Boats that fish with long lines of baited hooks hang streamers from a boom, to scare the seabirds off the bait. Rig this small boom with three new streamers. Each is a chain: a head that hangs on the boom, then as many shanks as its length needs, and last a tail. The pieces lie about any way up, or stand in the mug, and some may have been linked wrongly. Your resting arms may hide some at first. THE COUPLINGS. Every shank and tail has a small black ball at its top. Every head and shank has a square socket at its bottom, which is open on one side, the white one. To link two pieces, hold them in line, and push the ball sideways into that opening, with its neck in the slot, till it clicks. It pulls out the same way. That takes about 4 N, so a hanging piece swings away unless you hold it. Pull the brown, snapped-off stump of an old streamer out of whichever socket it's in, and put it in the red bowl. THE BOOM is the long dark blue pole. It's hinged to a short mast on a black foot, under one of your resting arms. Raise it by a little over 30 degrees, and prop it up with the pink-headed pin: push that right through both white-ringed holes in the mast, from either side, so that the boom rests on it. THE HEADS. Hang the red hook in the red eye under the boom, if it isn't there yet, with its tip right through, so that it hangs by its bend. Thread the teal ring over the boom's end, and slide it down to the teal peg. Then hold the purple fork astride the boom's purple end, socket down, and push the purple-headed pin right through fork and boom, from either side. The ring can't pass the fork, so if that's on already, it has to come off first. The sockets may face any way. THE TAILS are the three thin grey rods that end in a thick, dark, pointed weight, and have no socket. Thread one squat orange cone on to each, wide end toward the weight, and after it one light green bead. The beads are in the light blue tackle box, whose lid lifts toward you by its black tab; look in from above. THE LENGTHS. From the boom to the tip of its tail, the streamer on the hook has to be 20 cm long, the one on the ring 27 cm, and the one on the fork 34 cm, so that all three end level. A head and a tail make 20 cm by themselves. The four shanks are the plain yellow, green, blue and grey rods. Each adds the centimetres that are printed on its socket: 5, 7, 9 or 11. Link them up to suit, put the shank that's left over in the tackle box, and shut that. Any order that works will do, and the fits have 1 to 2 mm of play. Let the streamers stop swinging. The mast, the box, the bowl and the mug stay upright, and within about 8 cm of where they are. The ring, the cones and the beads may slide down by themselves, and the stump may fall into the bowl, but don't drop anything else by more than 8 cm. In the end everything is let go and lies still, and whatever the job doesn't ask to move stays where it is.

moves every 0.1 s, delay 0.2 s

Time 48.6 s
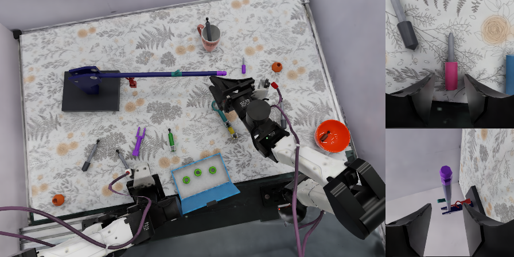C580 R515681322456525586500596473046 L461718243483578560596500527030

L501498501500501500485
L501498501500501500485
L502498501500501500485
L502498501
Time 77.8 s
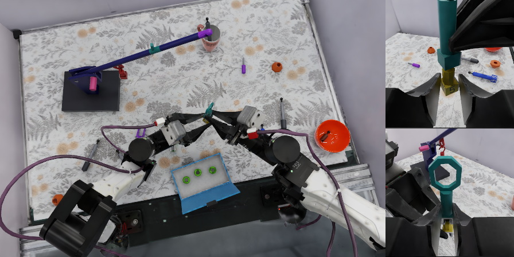C580 R509657292418495557557501582015 L510673293588483543544499410026

R500504500
R500504500
R500504499
R500504499
R501504500
R501504500
R501504500
R501504500
R501503500
R501503500
R501504500
R501503500
R501503500
R501503500
R501503500
R501503500
R501503500
R500503500
R500503500
R500503500
R500503500
R500503500 L500502500500500500517
R500503500 L501505500499500501517
R500503500 L501501499499500500516
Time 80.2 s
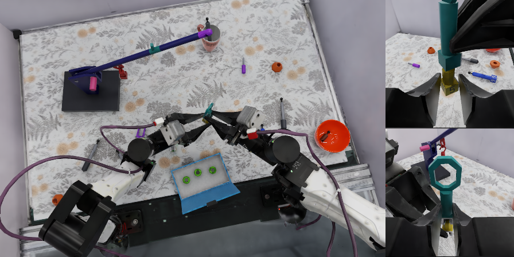C580 R508658292418495557557501582015 L510673292589483543544499410026

R500495501 L501503500498500501500
R499486501503500504490 L502508500496500502500
R498485501503500504490 L502512501495500503500
R499486501503500504490 L503515502494500503500
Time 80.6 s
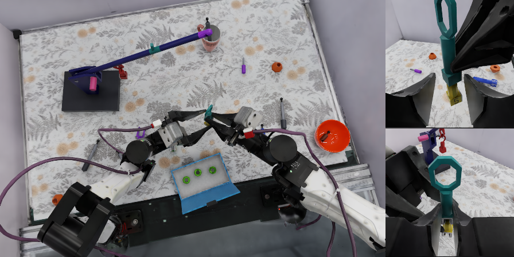C580 R509662291418500557557501582015 L509669292588478542544502410042

R499486501503500504490 L503516502494500504500
R499486501503500504490 L503516502494500504500
R499488501503500503490 L503516502494500504500
R499490501502500502490 L503516502494500504500
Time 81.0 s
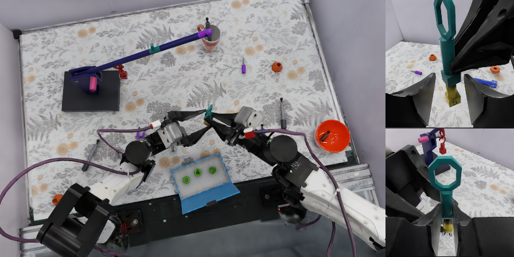C580 R509661291418499557557501582015 L509669292588478542544502410042

R499493501 L503514502495500503500
R499495501 L502511501496500502500
R499495501 L502507501
R500496500 L502505501
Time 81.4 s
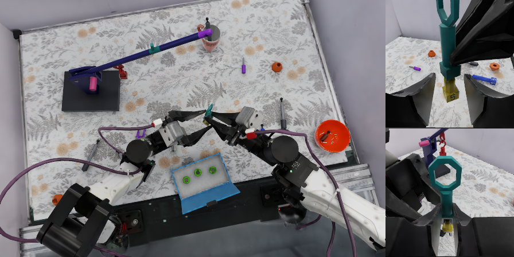C580 R509660292418497557557501582015 L510671292588482543544500410042

R500498500 L501504501
L501503501
L500502502
hold
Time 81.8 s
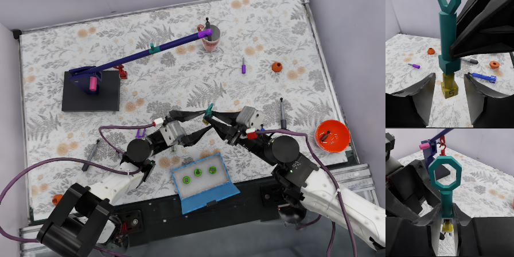C580 R508658292418496557557501582015 L510673292589483543544498410042

L499498501
L500497500
L500497500
L500497500
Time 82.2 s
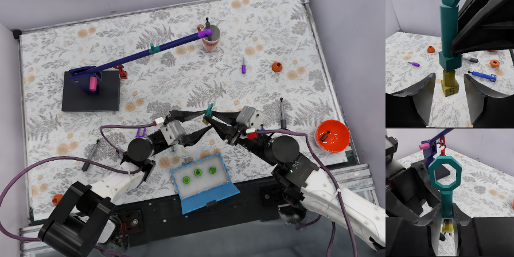C580 R508658292418496557557501582015 L510673292588484544544498410042

L500497500
L500497500
L500497500
L500497500
L500498500
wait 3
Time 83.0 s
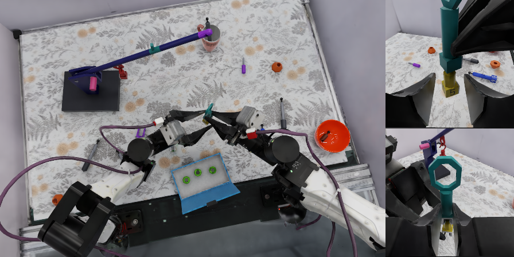C580 R508659292418496557557501582015 L510673292588483544544498410042

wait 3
L500498499
L500498499
L499498499500501500460
L499498499500500500460
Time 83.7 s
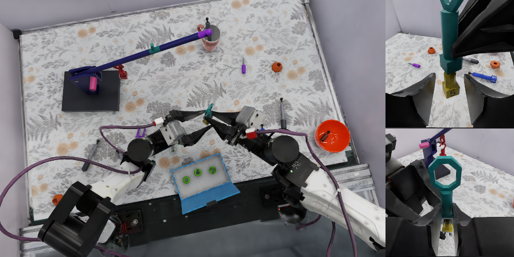C580 R508659292418496557557501582015 L510673292588483544544498410042

L500498499500501500472
L501498498500501500486
L500498499500501500486
L500498498500501500486
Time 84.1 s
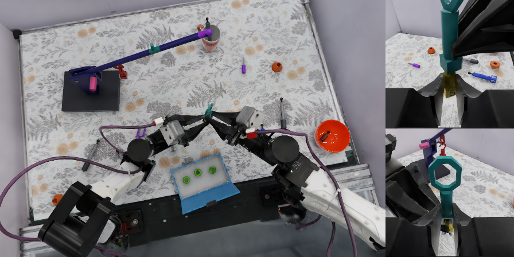C580 R509659292418496557557501582015 L510672292588483543544498410015

L500498499
L500498498
L500498499
L500499499
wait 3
L501500500
L502501500
L504501499500499500490
L506502498500498500490
L508502497
L510502495
L511502493
L512503490502501500490
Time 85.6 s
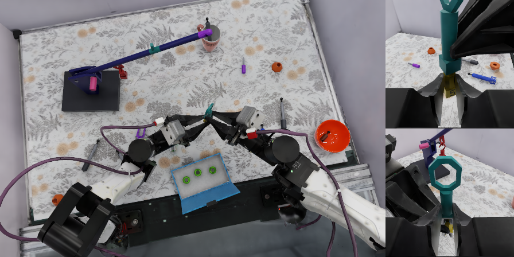C580 R509658292418496558558501582015 L510673292587483546546497411015

L512505489
L508506492501501501490
L503506498
L500507501
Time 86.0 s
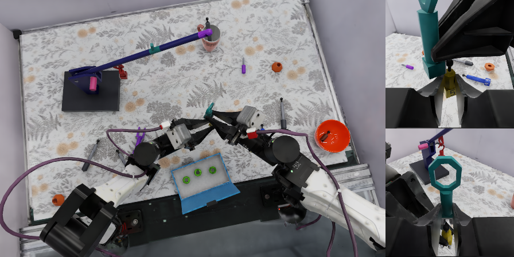C580 R509658292418496557557501582015 L515673288589483542542496409015

L499507502
L499507502
L499507502
L499506502
L499506502
L498506502
L499506501
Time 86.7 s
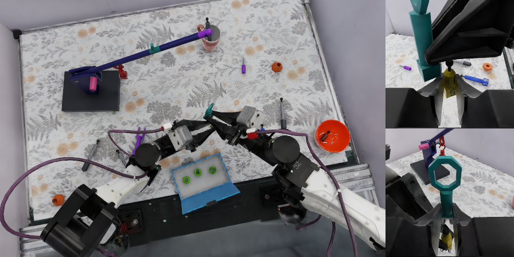C580 R509658292418496557557501582015 L515673288589482542543497410015

L499505500
L499504499
L500502498
L500501499
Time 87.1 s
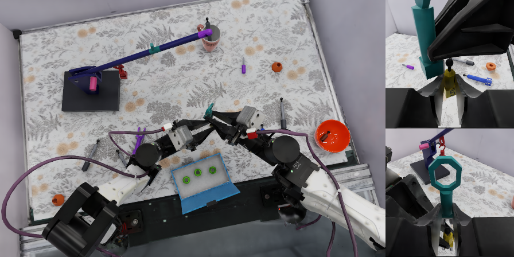C580 R509658292418496557557501582015 L515674289588483544544498410015

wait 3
R500508502496501497490 L500499499501500499490
R501515503492501494490 L500498499502500498490
R503530507483504488490 L498507502499498500490
R505540509475506482490 L496515505496496502490
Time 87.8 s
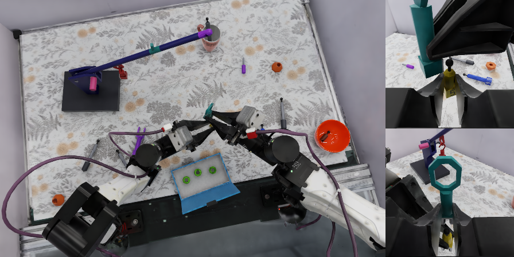C580 R509659292418497557557501582015 L515674289588483544544498410015

R510552513466510476490 L490529508487492506490
R515563514459513471490 L485543511479489511490
R523568514455517469490 L476556510469485517490
R529567512454520468490 L469561507463482520490
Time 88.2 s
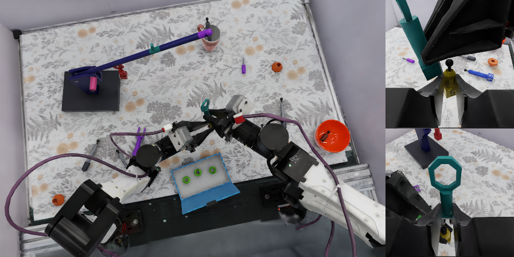C580 R508668296423526558562510578015 L513681290587490549548494413015

R536564507454522468490 L461552503461478521490
R540561502454523467490 L456546501460477521490
R546558495455525466490 L452540499459475521490
R551555489455525465490 L451531500460474520490
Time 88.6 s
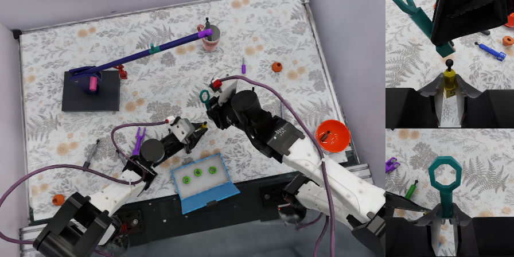C580 R513686303446568550579519559015 L505695289577522560564480426015

R550549486459524467490 L450526499460473520490
R548542487463523470490 L449524495459473520490
R538538492471520476490 L446523492457472521490
R530534497478516481490 L444522488456471522490
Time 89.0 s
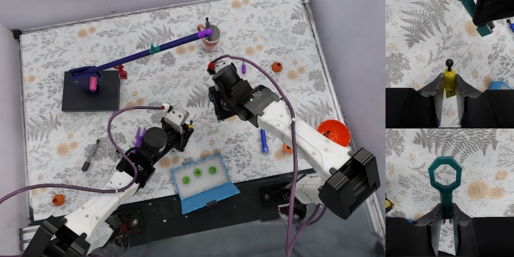C580 R522701304478594525593513533014 L493701291555555563583473451015

R521530500486511486490 L443522487453470523490
R514527503491508491490 L442524483451469525490
R512521500494505493490 L446521486454470523490
R511517498496504494490 L450516490458471521490
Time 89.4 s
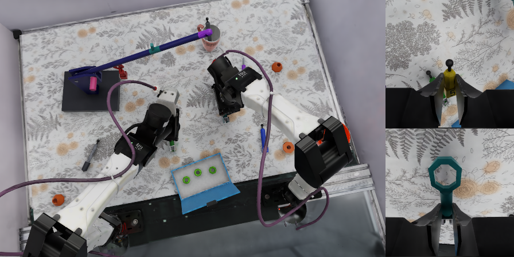C580 R527713306493599510598505521014 L481703294527584548596479483015

R511512497497503495490 L461515499468476516490
R511509495497502495490 L470515508476480512490
R512508493497502495490 L480517509485485507490
R513508492496502494490 L487517511492489504490
